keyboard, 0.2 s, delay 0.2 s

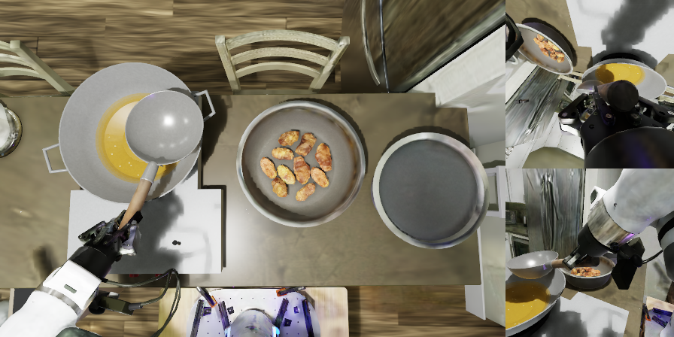R -280 688 -41, 28 71 65, -95 29 10, 31. Camera 1011, -1 99 10, 100 1 0

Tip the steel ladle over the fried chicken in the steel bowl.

> a6 f23 k5 q3 j2 x31
